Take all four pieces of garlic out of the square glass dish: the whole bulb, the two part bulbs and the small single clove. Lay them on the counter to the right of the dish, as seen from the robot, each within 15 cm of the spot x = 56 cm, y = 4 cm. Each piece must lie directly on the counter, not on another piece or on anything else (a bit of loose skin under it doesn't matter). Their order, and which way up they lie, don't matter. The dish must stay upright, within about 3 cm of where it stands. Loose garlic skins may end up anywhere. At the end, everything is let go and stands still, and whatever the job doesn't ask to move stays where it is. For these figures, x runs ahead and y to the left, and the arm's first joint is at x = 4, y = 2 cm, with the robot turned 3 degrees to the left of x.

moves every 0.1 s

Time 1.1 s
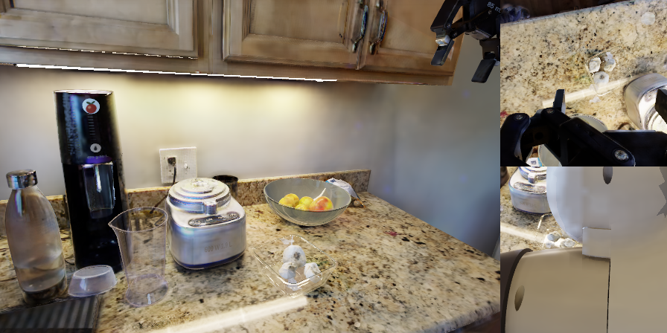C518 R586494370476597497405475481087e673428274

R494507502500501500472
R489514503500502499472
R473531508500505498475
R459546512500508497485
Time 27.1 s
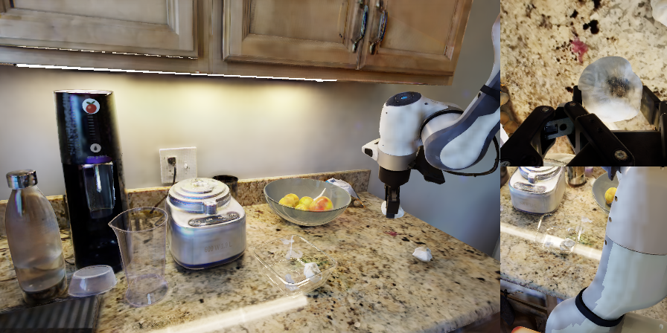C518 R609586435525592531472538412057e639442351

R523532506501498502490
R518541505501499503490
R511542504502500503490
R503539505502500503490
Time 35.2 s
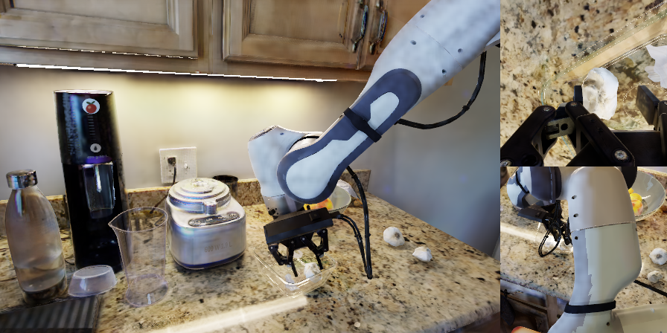C518 R541606387538592497408538498056e601470346

R508508505504498500500
R508509505504498500500
R507508505504498500500
R507507506504498500500
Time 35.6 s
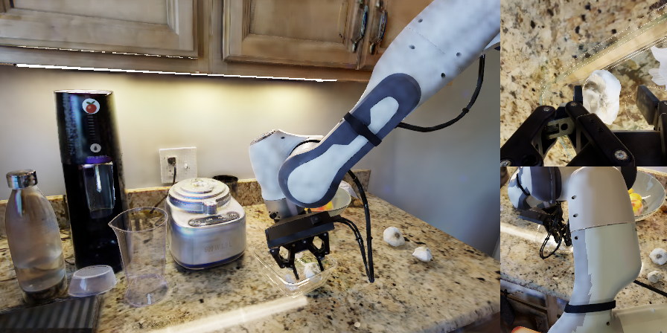C518 R542608387539592497408539498056e601471346

R506504506504498501500
R505503506504498501500
R505502505504498501500
R505501505504498500500
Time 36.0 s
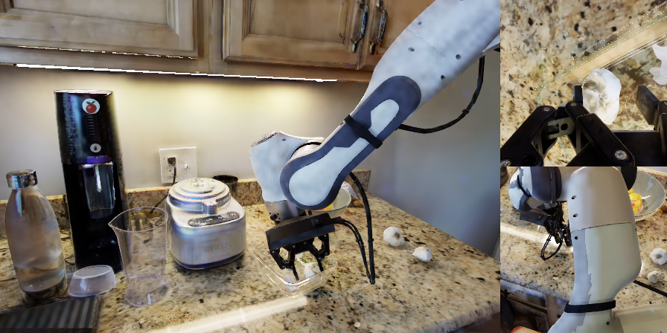C518 R542609388538592498408538498056e601471346

R505500503503499500500
R504498501
R503498500
R502497500
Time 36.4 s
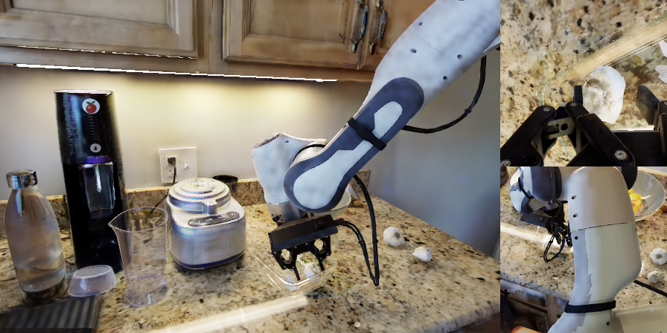C518 R543609389538593500407538497056e601471346

R501497499
R500497499
R499498499
hold
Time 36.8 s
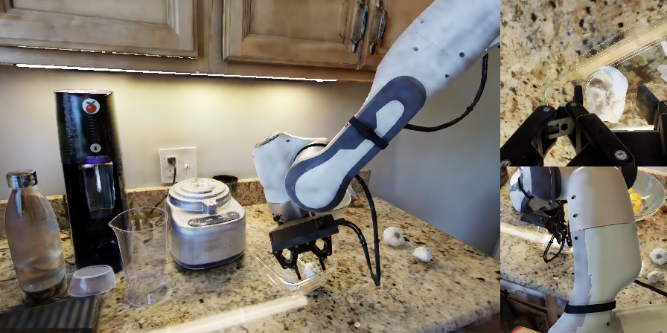C518 R544609389538593500407538498056e601470346

hold
hold
hold
hold
R500501500500500500460
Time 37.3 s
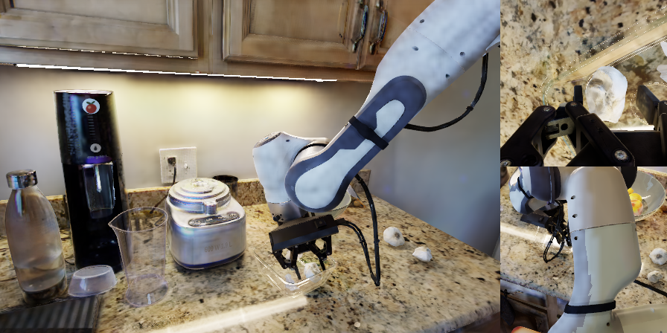C518 R543608389538593500408538498054e601470345

R500501500500500500460
R500501500500500500460
R499500500500500500460
R499501499500500500465
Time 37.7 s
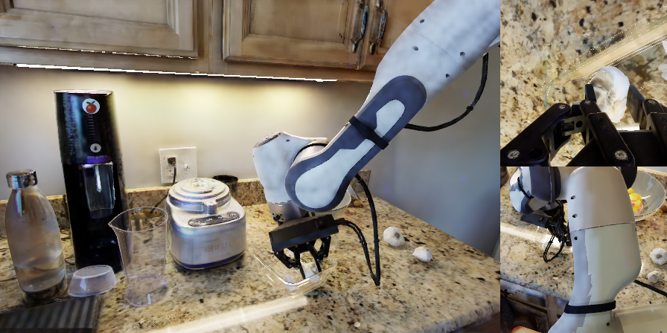C518 R544608389538592501408538498035e601470345

R499501499500500500464
R499501499500500500464
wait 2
R500492500
R500483500
R500461500
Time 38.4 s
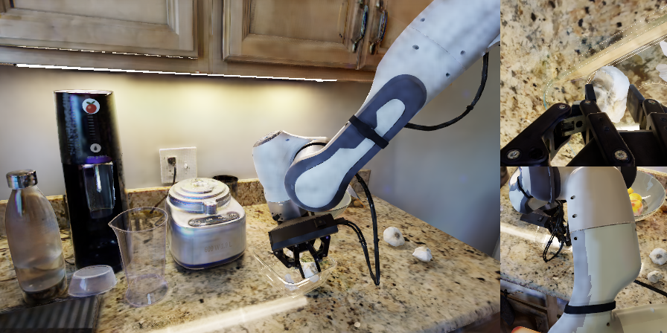C518 R543607389538593501407538498035e601468345

R501440500
R511424500
R520416499
R534435500497500499490
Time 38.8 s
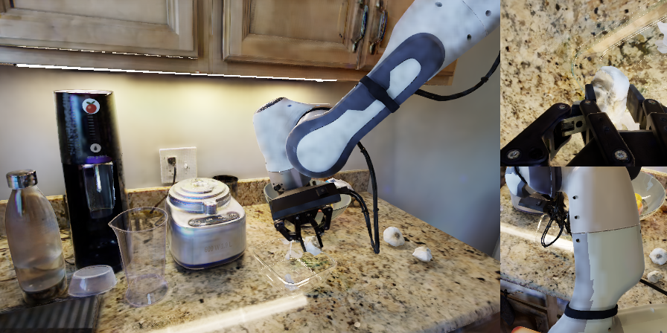C518 R543589392538592504407538500035e606459342

R546457502495499500490
R554477504495499500490
R545490502495499500490
R542496504495499501490
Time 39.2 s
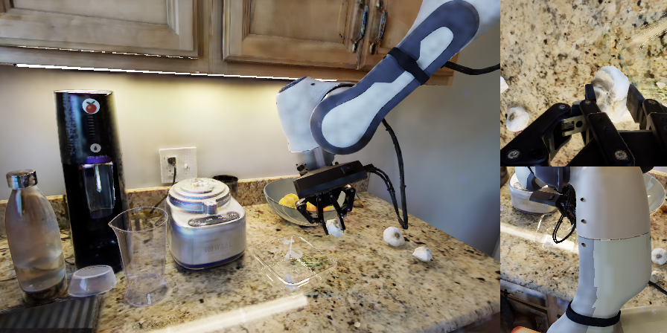C518 R556581394540592503408540501035e614449340

R541499505496498502490
R544500507496498502490
R536498506497498502490
R538497508497498502490
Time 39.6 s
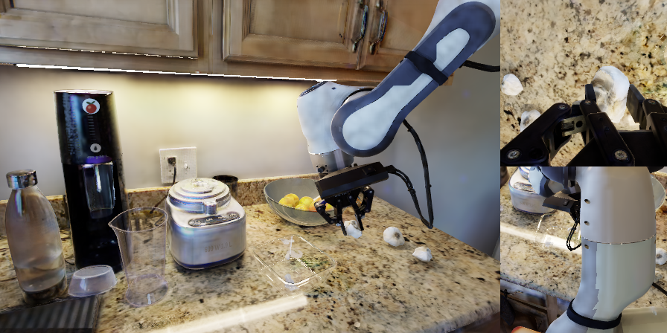C518 R568582397540592501408540501035e618446340

R539497509498497502490
R544498511498497502490
R537498509499497502490
R538499510499497502490
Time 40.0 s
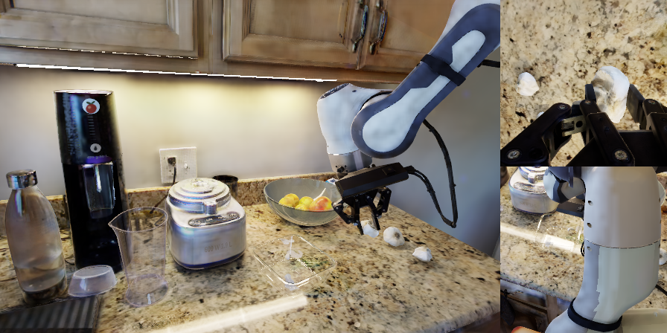C518 R580583400540592500408540501035e622443341

R539501511499497502490
R543503512499496502490
R536501511499496502490
R533510510499496502490
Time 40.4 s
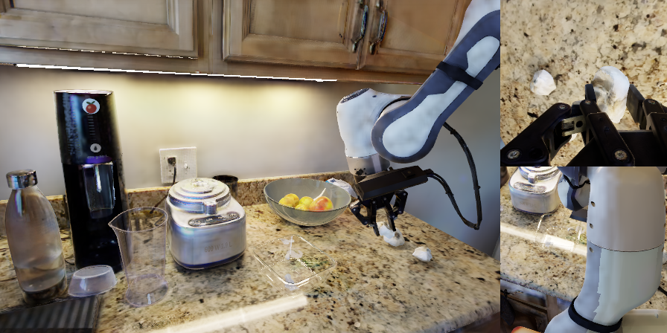C518 R591585403539592500408539501035e626441341

R530517509499497501490
R531526510499497501490
R523522509498497501490
R516530508498497501490
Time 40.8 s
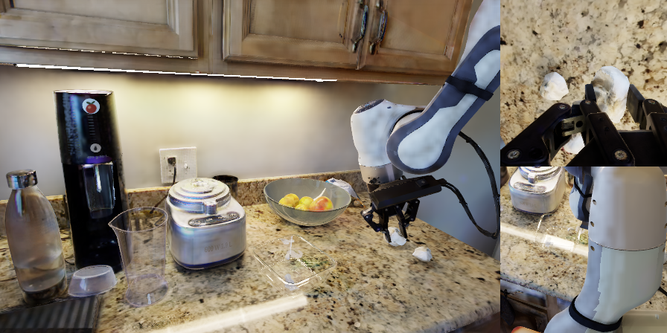C518 R600591405539592500408539501035e627442344

R508533508499497501490
R504535507499496501490
R503534507499497501490
R502529507
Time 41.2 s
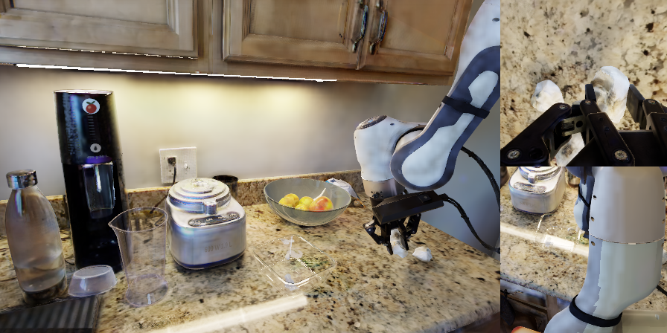C518 R602600404538592500408538499035e624446347

R500520509
R498516510
R496514511
R496513511
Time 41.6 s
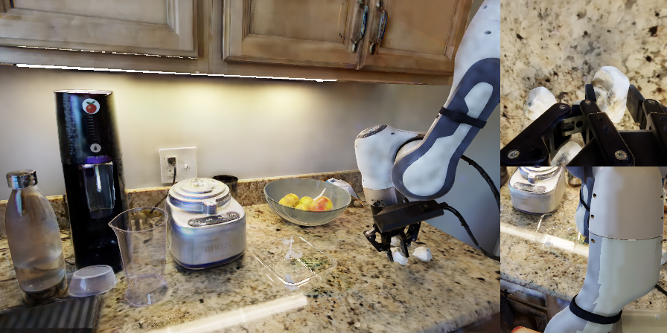C518 R603605404538592500408538498035e623449349

R496514511
R496514511
R496514511
R496513510
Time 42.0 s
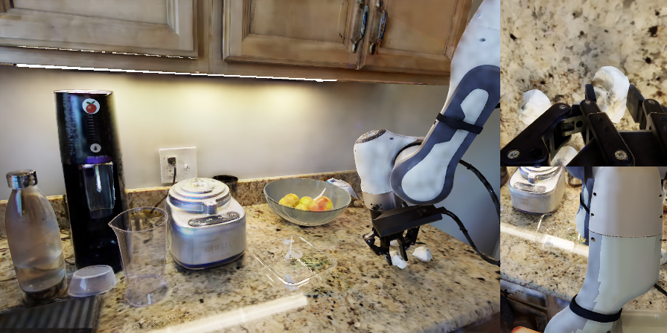C518 R603608404538592500408538498035e622451351

R496510510
R496508510
R496505510
R496504510
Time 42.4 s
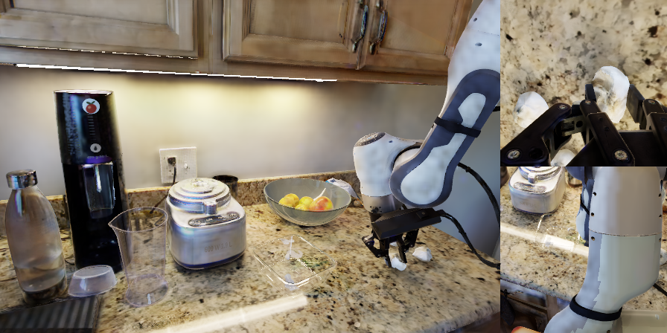C518 R603609404538592499408538498035e621452351

R497503510
R497503510
R497504508
R498503506
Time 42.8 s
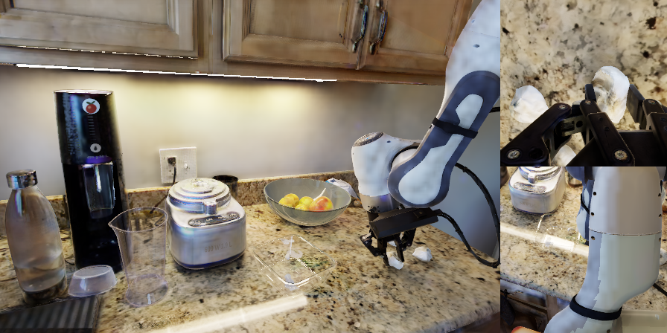C518 R602609406538593501408538498035e621453352

R499502503
hold
hold
hold
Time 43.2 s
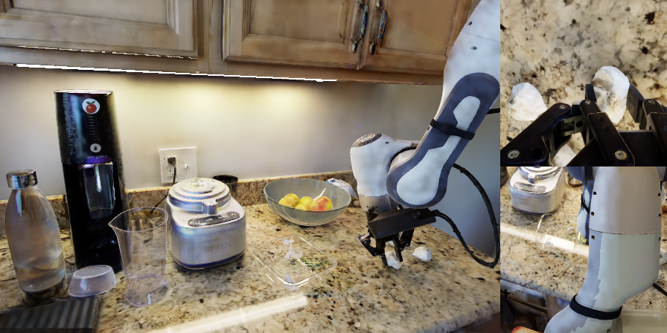C518 R602610407538593501408538498035e621454352

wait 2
R500500498
R500500498
R500500498499500500516
R500499498499500500516
R497492498500500500516
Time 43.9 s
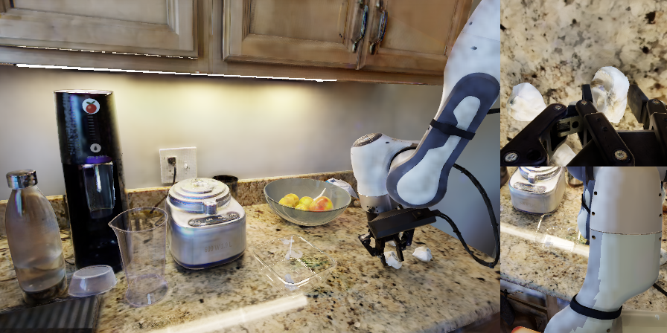C518 R602610407538593501407538498045e621453352

R494485498500500500510
R487465499500499500500
R481445499500498500500
R469429498499495502500
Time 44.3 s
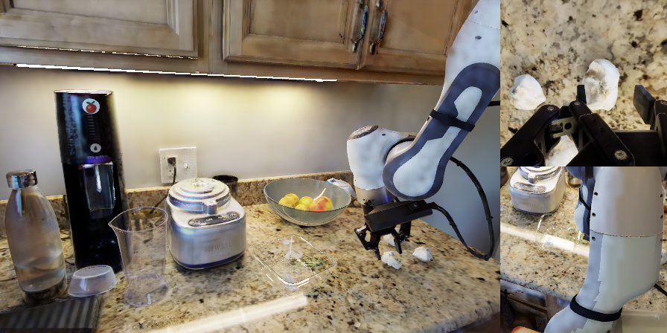C518 R597603408538593502407538497051e622450350

R459420496498492505500
R444432493497489507500
R434447491497487508500
R425473490496485509500
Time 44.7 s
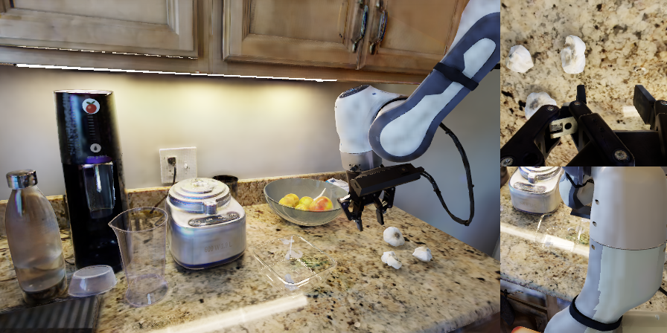C518 R580584408531595507406531488051e625443343

R419493490496484509500
R416507491496483508500
R412514493496483508500
R413518496496484508500
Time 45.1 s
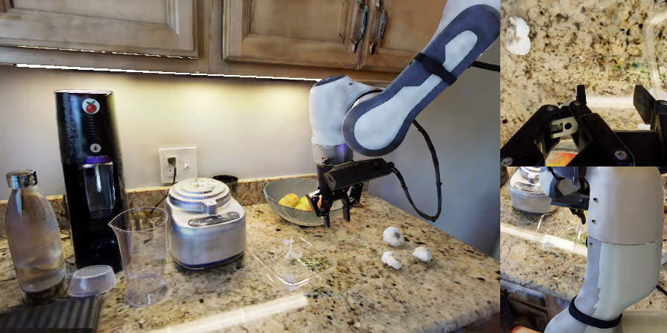C518 R557583405522597510407524473051e620446343

R415518498496486508500
R425516500496489507500
R435514500497491505500
R451511500497493503500
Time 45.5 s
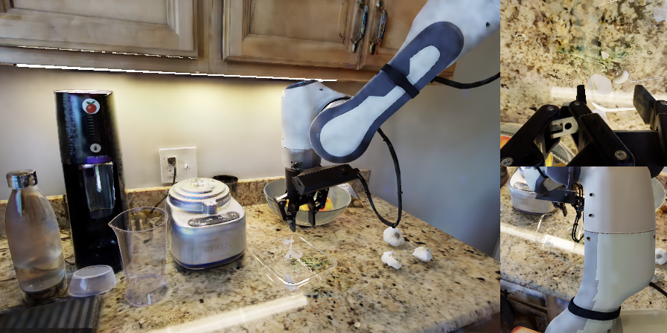C518 R536586404514598510409517463051e613455346

R464508499497495502500
R477505498497496501500
R486503497497497500500
R492502496497498499500
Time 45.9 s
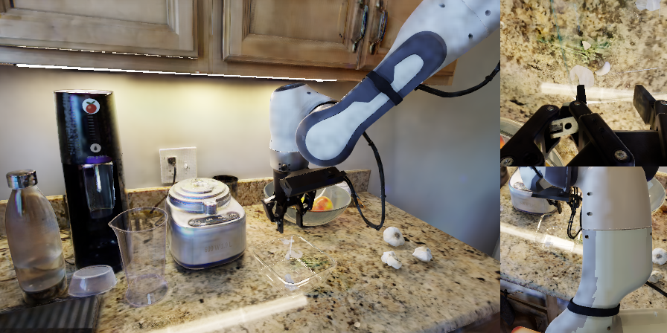C518 R530588405513599510409516461051e610459348

R494501495497498499500
R494500494497498500500
R495500493497498500500
R496500495
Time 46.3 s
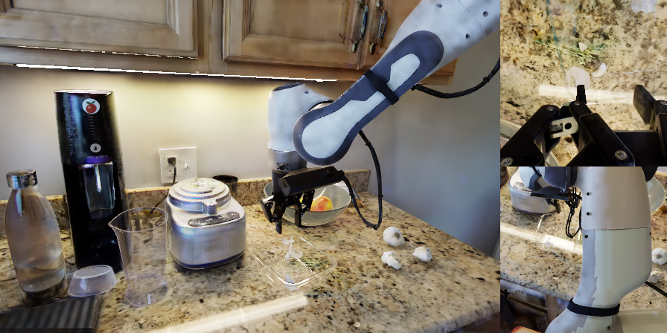C518 R529588404512599508409515460051e610460348

R498500498
hold
R501501502
R502501502
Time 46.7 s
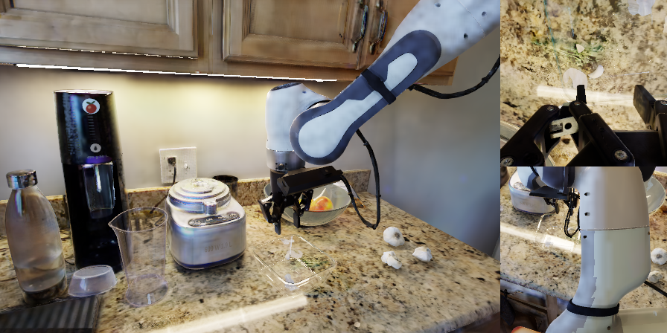C518 R529588404513599508410515459051e609460347

hold
hold
hold
hold
hold
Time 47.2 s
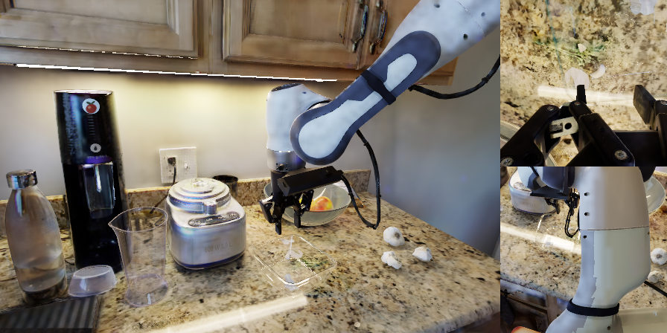C518 R529588404513599508410515460051e609460347

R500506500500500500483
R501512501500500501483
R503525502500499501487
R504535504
